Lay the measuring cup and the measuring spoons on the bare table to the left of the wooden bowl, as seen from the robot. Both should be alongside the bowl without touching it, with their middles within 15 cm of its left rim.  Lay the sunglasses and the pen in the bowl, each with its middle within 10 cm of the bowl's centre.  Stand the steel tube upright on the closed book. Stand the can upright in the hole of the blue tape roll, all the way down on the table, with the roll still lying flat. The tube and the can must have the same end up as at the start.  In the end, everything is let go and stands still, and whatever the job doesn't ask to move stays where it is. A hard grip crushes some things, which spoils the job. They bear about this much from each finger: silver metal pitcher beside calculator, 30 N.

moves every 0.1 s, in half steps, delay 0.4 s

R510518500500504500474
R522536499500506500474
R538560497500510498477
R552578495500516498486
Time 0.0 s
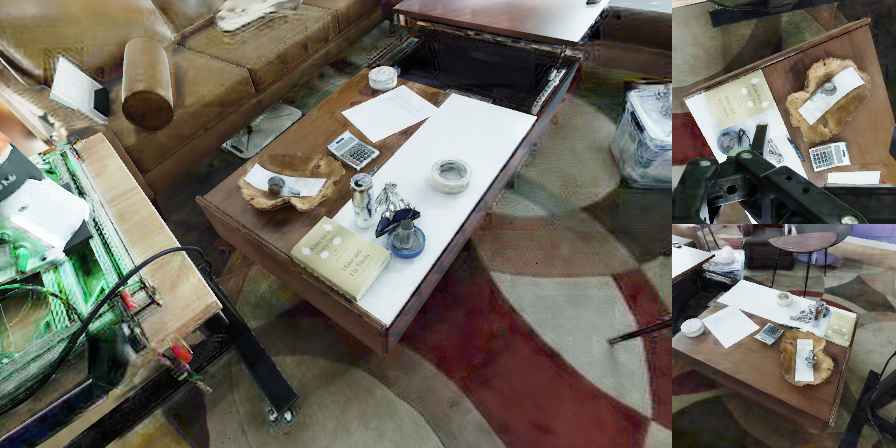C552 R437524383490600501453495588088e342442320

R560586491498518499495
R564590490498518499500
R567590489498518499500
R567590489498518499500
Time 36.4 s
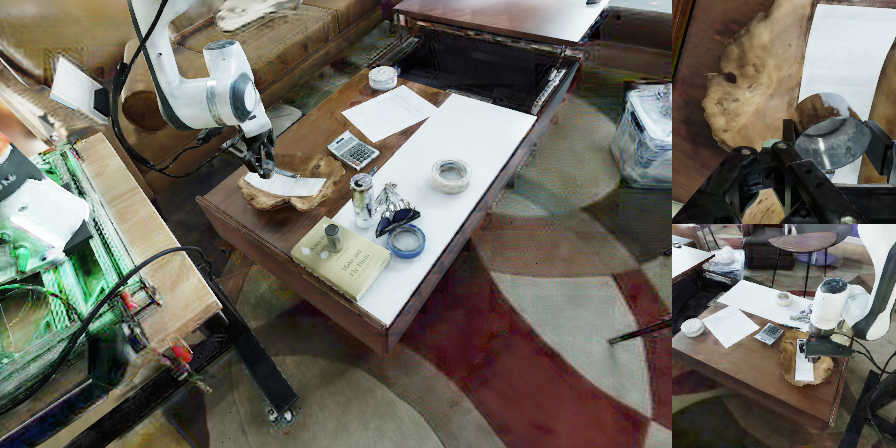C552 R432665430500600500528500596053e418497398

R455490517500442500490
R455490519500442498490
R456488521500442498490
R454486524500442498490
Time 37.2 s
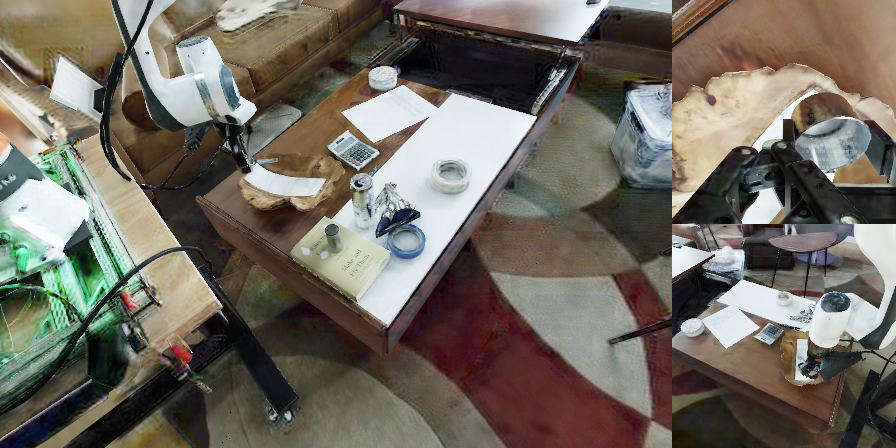C552 R415664437500600500472500596053e409497405

R456490523497442497490e476490510
R456494523497442497490
R458510523497450497490
R462526520497460497490
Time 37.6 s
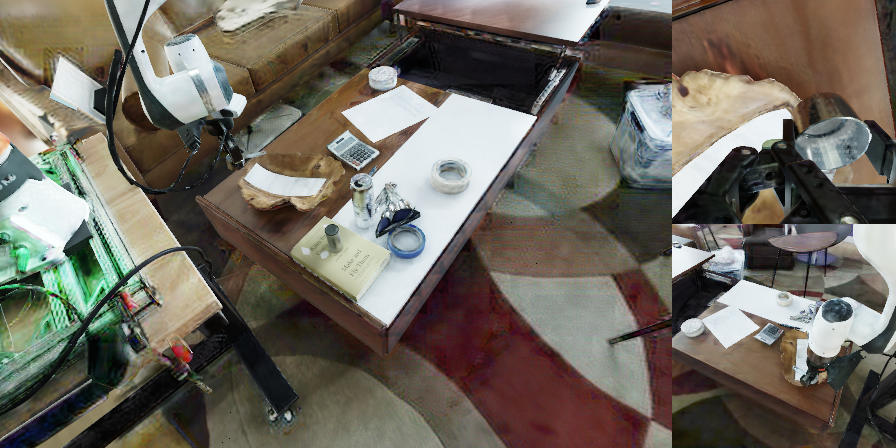C552 R406664441499600501443498582053e404497408

R475552515497474497490
R486568510497484497490
R497576505497492497490
R505560505499494496490
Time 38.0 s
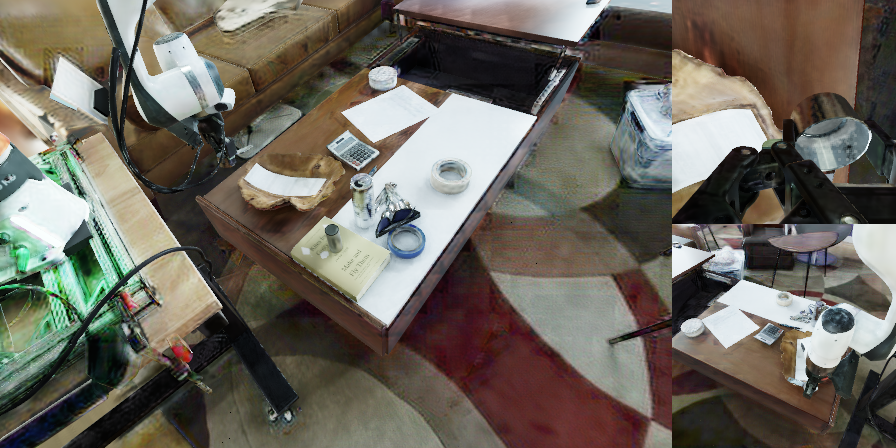C552 R399664444499600501424498565053e400498410

R510552506
R510542508
R509536510
R506532509
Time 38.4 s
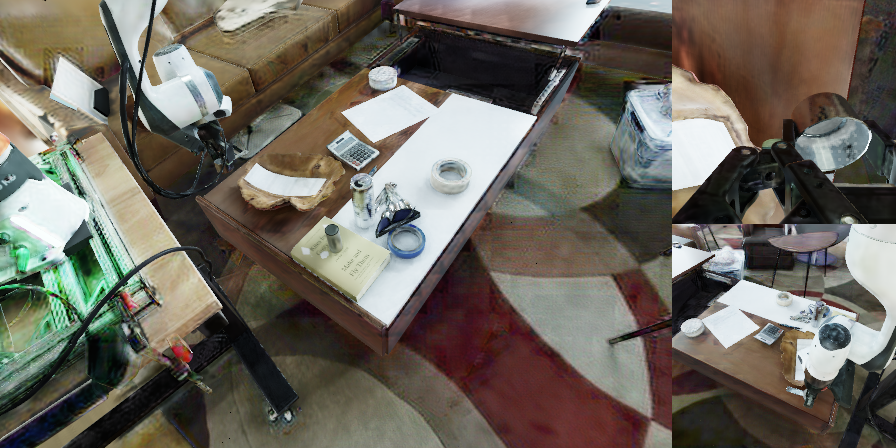C552 R395672445499600500419499559053e398504412

R506528509
R504524509
R504522509
R504522507
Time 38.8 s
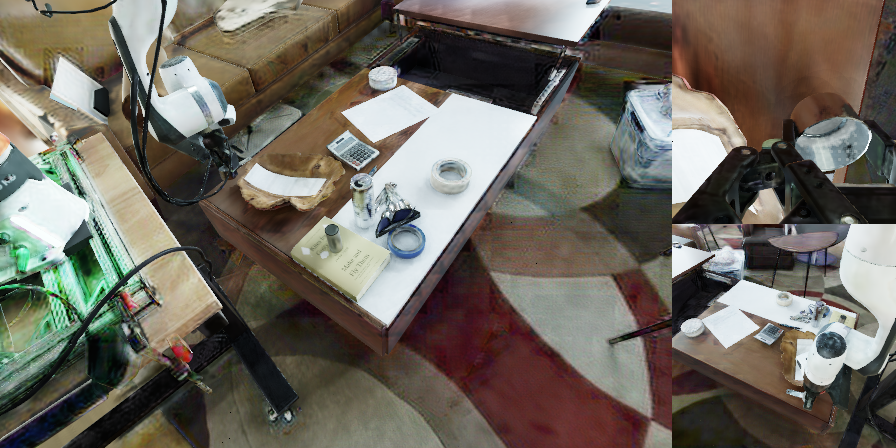C552 R395678445500600499418500557053e397510414

R504516507
R504512507
R504508507
R504504507
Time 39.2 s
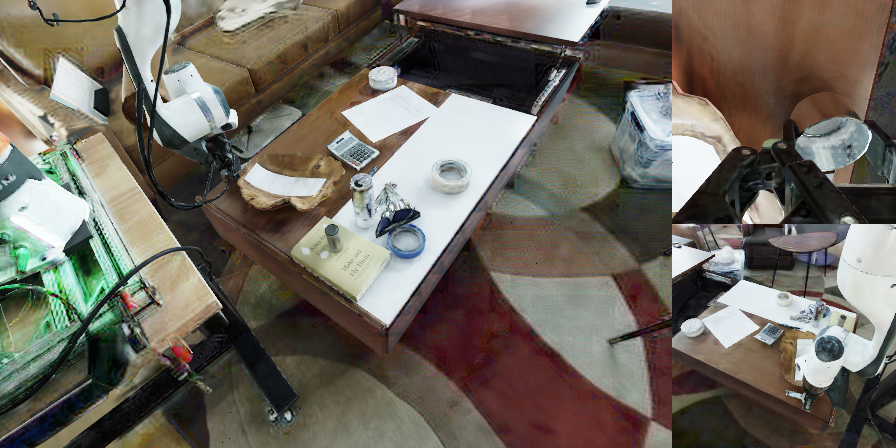C552 R395681445500600500418500557053e397514414

R504502507
R504502507502502500515
R503502505500502500515
R502502501500502500515
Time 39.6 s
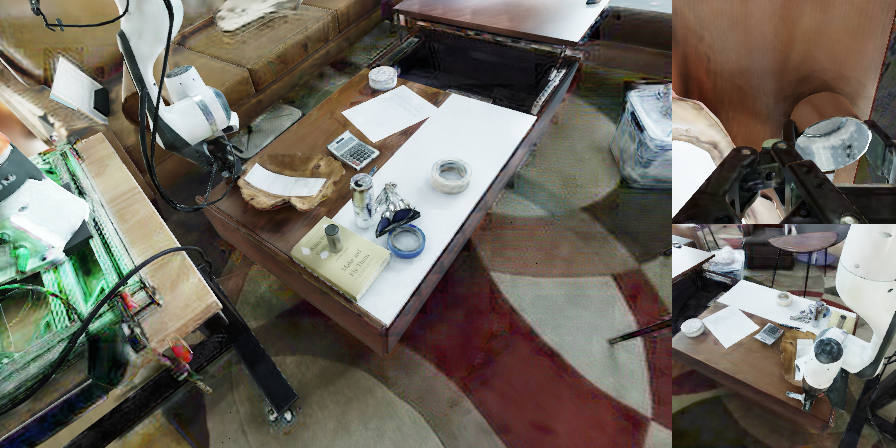C552 R395683445500600500418500557053e397516414

R502502500500502500510
hold
hold
hold
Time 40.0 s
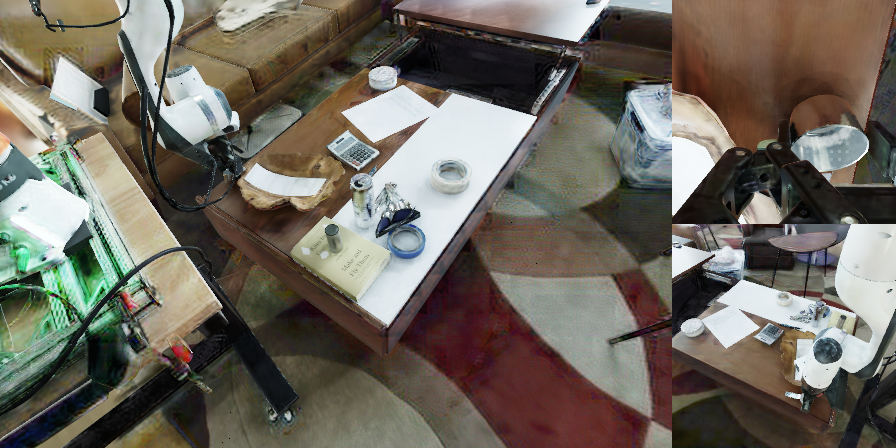C552 R396683446500600500418500557058e397516414

hold
hold
hold
hold
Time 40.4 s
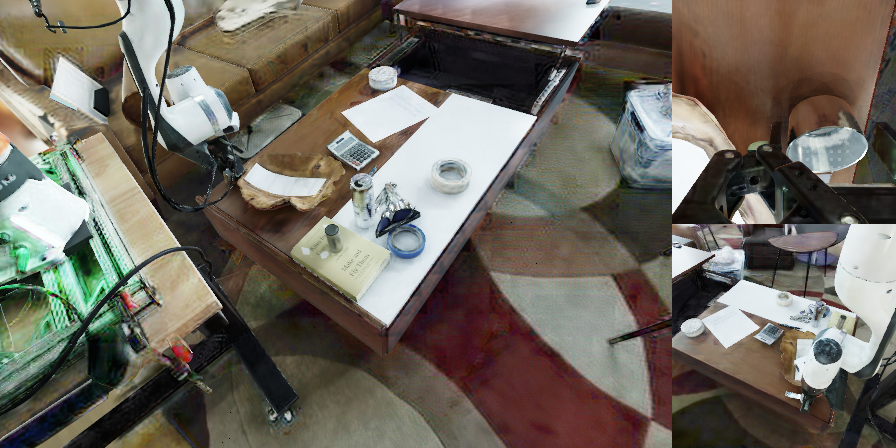C552 R396683446500600500418500558068e397516414

hold
hold
hold
hold
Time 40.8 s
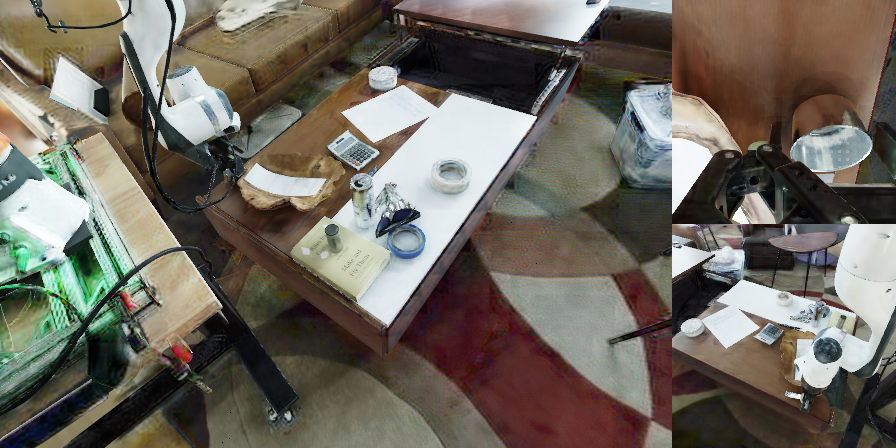C552 R396683446500600501418500558068e397516414

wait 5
R500478500
R500458500
R505416497
R510376489
R536352470
R558340453496504501500
R548376451496502501460
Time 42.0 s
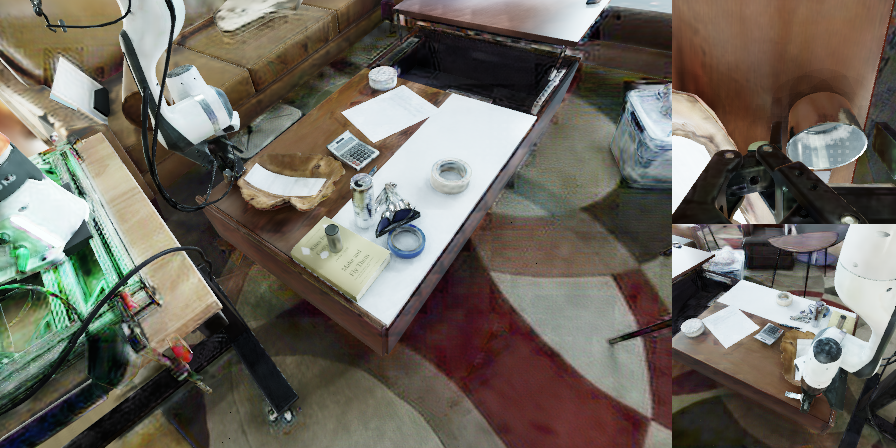C552 R396682447500600501418500558068e398514413

R553406441497504503460e545402448
R552434437497504503460
R556450437495506503469
R541462451497506503478
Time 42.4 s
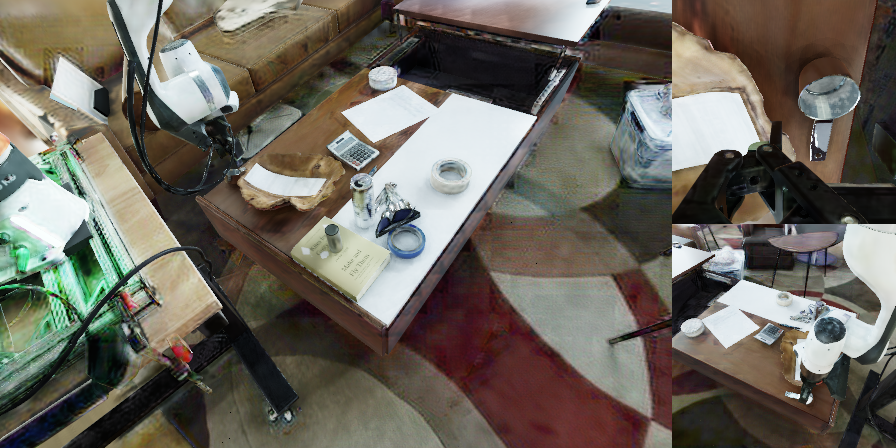C552 R402667447501600502419500559067e402501410

R547464455497506503487
R552466454499506502500
R562466452499508504500
R550470459499506504500
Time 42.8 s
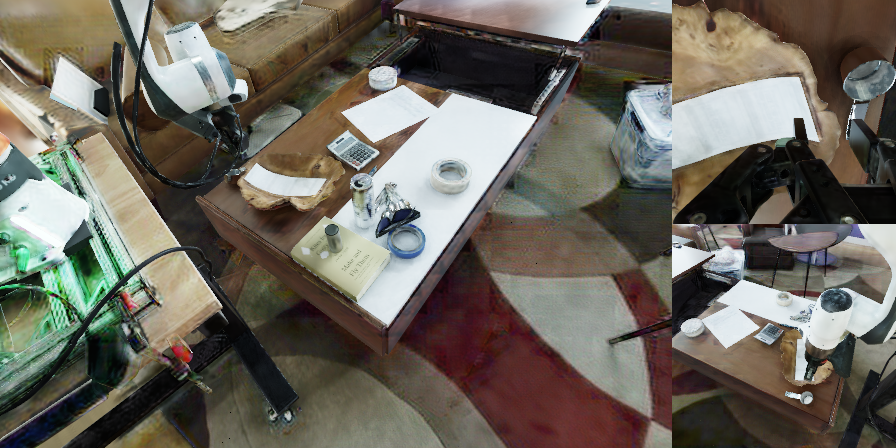C552 R411658441501600501421500561038e409492403

R553470456499508504500
R557468455497508505500
R562468452497508503500
R546470462499506502500e527470450
